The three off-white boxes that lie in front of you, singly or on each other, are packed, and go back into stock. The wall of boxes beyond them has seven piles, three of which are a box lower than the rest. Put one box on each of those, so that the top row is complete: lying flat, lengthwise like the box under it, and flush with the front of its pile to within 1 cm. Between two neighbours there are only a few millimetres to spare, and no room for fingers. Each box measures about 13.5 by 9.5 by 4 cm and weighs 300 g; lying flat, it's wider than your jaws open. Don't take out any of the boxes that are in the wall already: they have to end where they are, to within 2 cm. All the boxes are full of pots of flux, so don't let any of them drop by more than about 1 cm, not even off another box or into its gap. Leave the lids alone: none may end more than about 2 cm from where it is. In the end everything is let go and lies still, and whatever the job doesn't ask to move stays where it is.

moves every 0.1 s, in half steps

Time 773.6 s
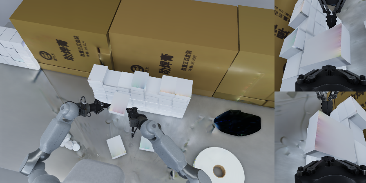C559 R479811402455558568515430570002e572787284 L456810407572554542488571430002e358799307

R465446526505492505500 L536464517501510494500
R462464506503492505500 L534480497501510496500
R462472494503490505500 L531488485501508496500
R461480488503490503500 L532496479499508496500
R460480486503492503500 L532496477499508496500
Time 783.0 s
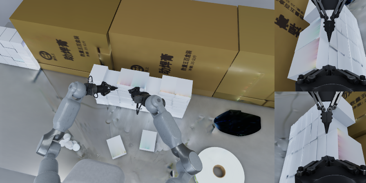C559 R483804431451559564511431572002e562778303 L466807435576552538489568428002e376793329

R506520435 L473508432502498500500
R505520438 L478510435
R502528444498496498500 L486516436500496500500
R501534447498492498500 L488524435500494498500
R501540447498492498500 L488532429500494500500
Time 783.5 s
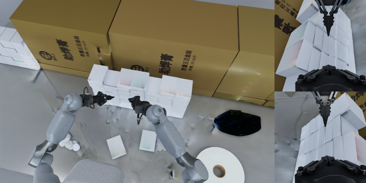C559 R483809419449560562508431572002e568782295 L460811422575552541493568427002e367799317

R503532467 L494520452
R499532467498494498500 L496516452500496500500
R498536462497492497500 L490524445498492498500
R498546453497492497500 L489540431496490501500
R499532467 L496522452
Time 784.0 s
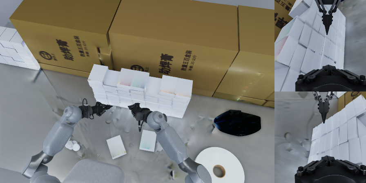C559 R482818408447562557502433574002e572784288 L457820408571553546499566425002e360804303

R501532467498496498500 L498518451500496500500
R500536461497492497500 L490524447500492498500
R498546453497492497500 L491538430498492500500
R499532469 L494522452
R499532467497494497500 L496518452500496500500
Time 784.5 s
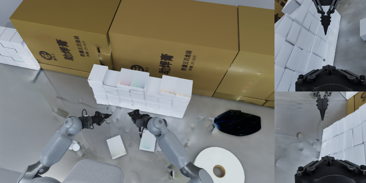C559 R481825400445564554496434575002e574785283 L455827397568553550505565424002e356806290

R498536462497492497500 L490524445500492498500
R498546453497492497500 L492538428496492499500
R501534467498494498500 L496520452
R501532467498494498500 L496518454500494500500
R500536461497494497500 L488524447500490500500e494502434
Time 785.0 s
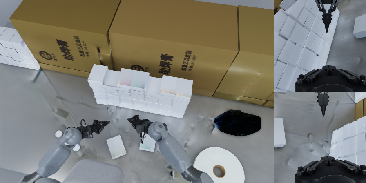C559 R481833391443566549490435575002e576785279 L452835386564554555511564424002e352806276

R498546451497492497500 L492538428496492499500
R497532466498494498500 L498518453
R501532467498496498500 L498518453498496498500
R498536462497492497500 L492524446500492500500
R498546451495492497500 L493536430496490499500
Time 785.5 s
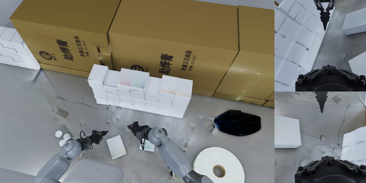C559 R480841382442568545484437576002e578786274 L449844373560555559517563424002e351805261

R499530467 L500518453498494498500
R499530466498494498500 L498518455498494498500
R497536460499492496500 L494524446498492498500
R498546451497492497500 L492536428496492499500
R497532466498494498500 L498518453
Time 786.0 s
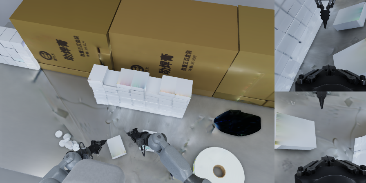C559 R479849373441570540478438575002e579786270 L447852361555556562523561424002e351802247

R499532467498494498500 L500520453498494498500
R498536462497494497500 L495526448500492498500
R498546453495492497500 L496538433495492497500
R495530468 L499522457496494499500
R495532479 L504524472
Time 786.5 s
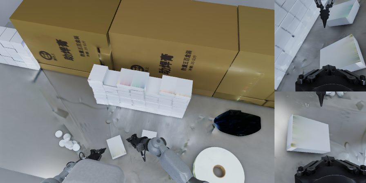C559 R478857366440572536473440575002e580787267 L445858351552556564528560425002e352798236

R494536481500498498500 L506528480500498500500
R493540477 L505536478
R490530484 L504534479496498499500
R491526486498498500500 L501526485
R494516489 L500516490
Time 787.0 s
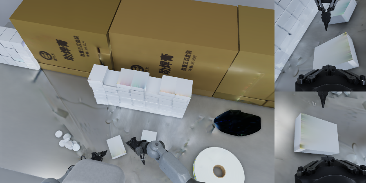C559 R477864362441573535471441575002e579789266 L446864348551556565530560425002e354799234

R495512495 L503514493
R493514497 L505514497
R493516495 L505516497
R493516495 L504512501
R493514495 L504512499
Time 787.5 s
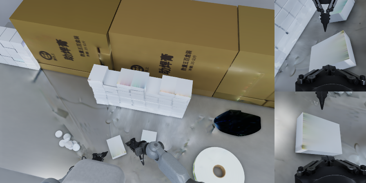C559 R476866362441573535471441575002e578790266 L447867347551557565530559425002e355800234

R493514495 L504512499
R495510495 L504510499
R497506497 L502504500
R498504498
hold
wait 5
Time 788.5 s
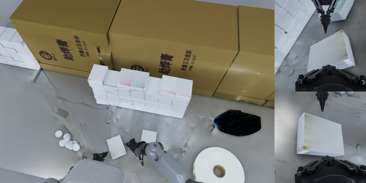C559 R475868361441573534471441575002e577790266 L448869347551557565530559425002e356801234

R497516497 L504518501500498500500
R493534495 L508534500
R488546490 L512546499
R484544491 L513546503
R477524489 L515526505
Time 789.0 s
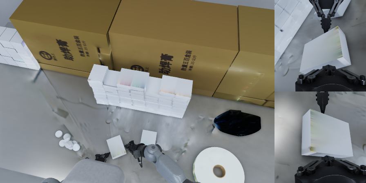C559 R473876360441573534471441575002e575793267 L451876348550557565530559425002e360804235

R474506485 L515508505
R470494484 L518492506
R460490476 L521486504
R448488468499494504500 L525480503
R439486462499492504500 L531472503
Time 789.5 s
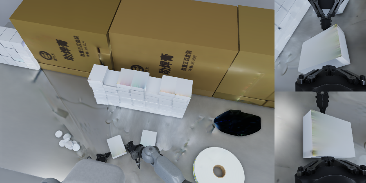C559 R473877360445575538471441575002e574794266 L451878349547559565529559425002e361805236

R443470463497492507500 L529456504
R445454463496490509500 L529440502505502493500
R445426465498488511500 L529412504507504492500
R446408469498490511500 L528396504507504492500
R448398470501492512500 L526386509507508492500
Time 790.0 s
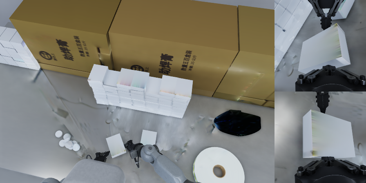C559 R472867360446575538472442576002e576792267 L451867349546561565529558424002e359804237

R448398470501494512500 L524388509507510492500
R446398487501498514500 L520388526509516494500e482496522
R443398502501502516500 L514388544511522494500e480502539
R437402522504504518500 L507392568513524493500
R432408535503504516500 L501400580513522495500
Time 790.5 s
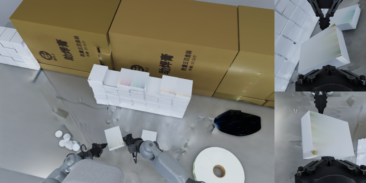C559 R471847367447571546483438577002e577790269 L448848358555559559519560422002e352803246

R429414540505504515500 L500404584514522497500
R427416541505504515500 L500412582512524497500
R427418541503504516500 L497420580511524495500
R425414541506502517500 L495422581509524496500
R423414539507502515500 L495426579507522496500
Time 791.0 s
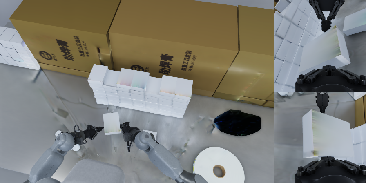C559 R467831385450566556498434575002e570792279 L443831379565556552504565424002e347802269

R423414541507502515500 L495428579509522496500
R421414542507500513500 L496432577509522496500
R423414541507500513500 L498434574507520496500
R425414543506500511500 L501438569505518497500
R427418543506498511500e441508556 L504442565503516497500
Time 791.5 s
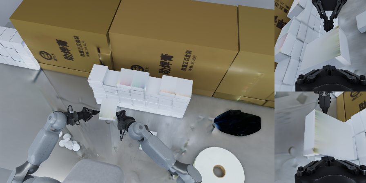C559 R461817401454561565510431572002e561792291 L438815401572553545493570429002e347798290

R427422541506496509500e440506552 L505446560503516495500
R427424539506496509500 L506450556501514496500
R432436525506494507500 L511462541501510496500
R438446516506492507500 L516472525501510496500
R446464497503490505500 L525488503499508494500
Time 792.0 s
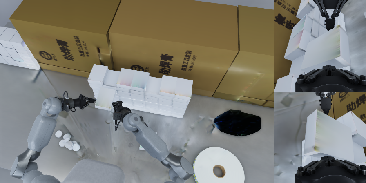C559 R457807412456558568514430570002e553792300 L433806415574553542489571431002e350794304

R452470488503490505500 L530494489499506494500
R455476481503490503500e485506505 L533498483499508494500
R455476481503488503500 L533498483499508496500
R455476481501488506500 L533500483499506496500
R455478481503490505500 L533500481499506496500
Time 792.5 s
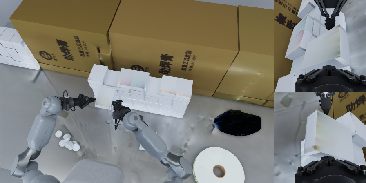C559 R457807412456559568514430570002e552792300 L433805415574552543490571430002e350794305

R455478481503490505500 L533498481499508496500
R455478481503490505500 L533498481499508496500
R455478481503490505500 L533498481499508496500
R455478481503490505500 L533498481499508496500
R455478479503490503500 L533498481499508496500
R455476479503488503500 L533498481501508494500
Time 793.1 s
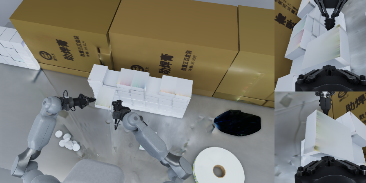C559 R457807413456558568514429569002e552792300 L433805415574553542489571430002e350794305

R455476479503488505500 L533498481501508494500
R455476481503488505500 L533498481499506496500
R455478479501488506500 L533498481499506496500
R455478479501490504500 L533498481499508496500
R457478481503490503500 L535496480499508496500
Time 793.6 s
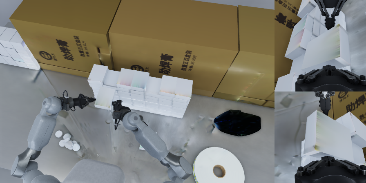C559 R456807412456559568514430570002e552792300 L433806415574553543490571430002e350794305

R457478481503490505500 L535496480499508496500
R455478481503490505500 L535498480501508496500
R455478481503488503500 L533498481501508496500
R457478481503488503500 L533496481499508496500
R455478481503488503500 L533496481499508496500
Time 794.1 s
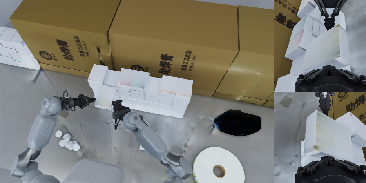C559 R456807413456559568514430570002e552792300 L433806415574553543489571430002e350794305

R455478481503490505500 L533498481499508494500
R457480481503490505500 L533498481499508494500
R456480479503490505500 L533498481499508496500
R455478479503488503500 L533496481501508496500
R455478481503488503500 L533496481501508496500
R457478481503488503500 L533496483499508496500
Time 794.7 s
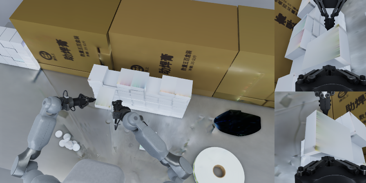C559 R457807413456558568514430570002e552792300 L433806415574553542489571430002e350794305

R455478479503490503500 L533498481499508496500
R455478479503490505500 L533498481499506494500
R455478479503490505500 L533498481499506494500
R455478479503488505500 L533496481501508496500
R455476479503488503500 L533494481501508496500
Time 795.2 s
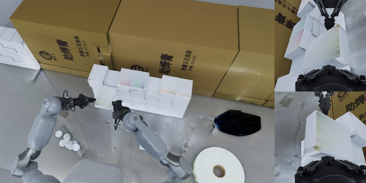C559 R456807413456558568514430570002e552792300 L433806415574553542489571430002e350794305

R455478479503488503500 L533494481501508496500
R455478481503488503500 L533496481499508496500
R455478479503490505500 L533496481499508496500
R455478479503490505500 L533496481501506496500
R456478479503488505500 L533496483501506494500
R456478479501488504500 L535496480499508496500
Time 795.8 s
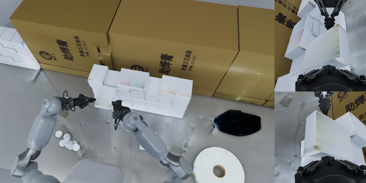C559 R456807413456558568514429569002e552792300 L433806415574553542490571430002e350794305

R456478479501488504500 L535494480499508496500
R457478481503490505500 L535494480501508496500
R457480481503490505500 L535496480501508494500
R457480481503490503500 L535496480501508496500
R456480479501490504500 L535494480499508496500
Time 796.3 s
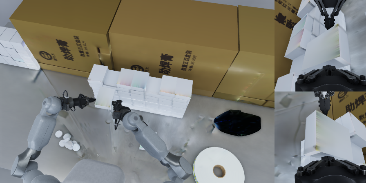C559 R456807413456558568514429569002e552792300 L433806415574553542489571430002e350794305

R456480479501490504500 L535494480499508496500
R457478481503490505500 L535494480501508496500
R455478481503490505500 L533496481501508494500
R455478481503490505500 L533494481501508494500
R455480479503488503500 L533494481499508496500
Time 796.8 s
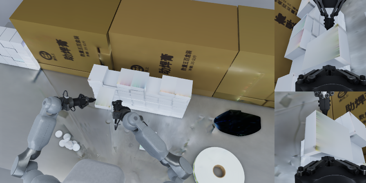C559 R457807413456558568514429569002e552792300 L433806415574553542489571430002e350794305

R455480479503488503500 L533494483499506496500
R455478479503488503500 L533496483499506494500
R457478481501490504500 L535496480501508494500
R457480481501490506500 L535494480501508496500
R457480481503490505500 L535494480501508496500
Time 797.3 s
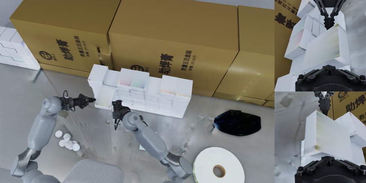C559 R456806413456558568514430570002e552792301 L433806415574553542489571430002e350794305

R455480481503490505500 L533494481501508496500
R455480479503488503500 L533494481499508496500
R455478479503488503500 L535494480499508496500
R457460483504488501500 L535476484502508491500
R458442485506488499500 L536458486504508489500
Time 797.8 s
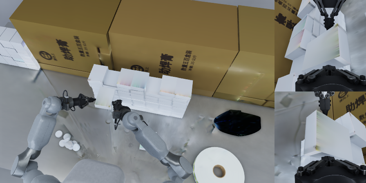C559 R457805413456559568513429569002e552791302 L433804415574552542490571430002e351794306

R458412495511490495500 L538430496509506486500
R458396503515490495500 L540414504513506485500
R460408515516488497500e475476536 L545422517513506487500
R462430525514488497500e471486529 L549440526512508491500
R463456537508488498500 L549466538508508490500
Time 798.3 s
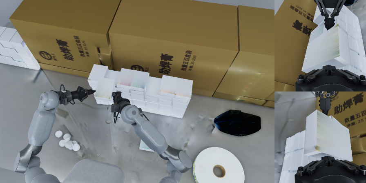C559 R459789421460555573508422562002e550784308 L435789424577543547495578437002e354793312

R463466545503488497500 L551480548503508487500
R458474524502488498500 L547490529502508489500
R456480522501488496500 L547494527500508490500
R455486526501488494500 L547500535499508488500
R454486522499488496500 L547498529499508488500
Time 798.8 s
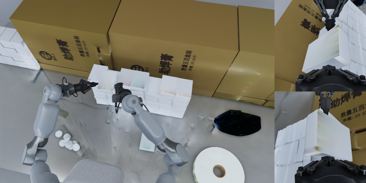C559 R462788434463557573504422563002e546778314 L438789436580537547500578437002e361792320

R448498505500488500500 L543510511498506492500
R448508495500488502500 L542518503501508494500
R446510487500488502500 L542518495501508494500
R441506482500488502500 L537514490499508496500
R438504481502486502500 L532510487501508496500
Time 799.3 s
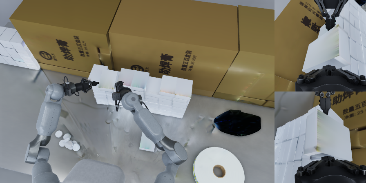C559 R462791438465558573503423563002e544778316 L439793440580536547502578437002e364792322

R438500479503486503500 L534506486501508496500
R442500478501488506500 L537504484502508498500
R442498478502488508500 L537504484502508502500
R442498478502488508500 L537504484502508502500
R444498477502488510500 L539504481502508502500
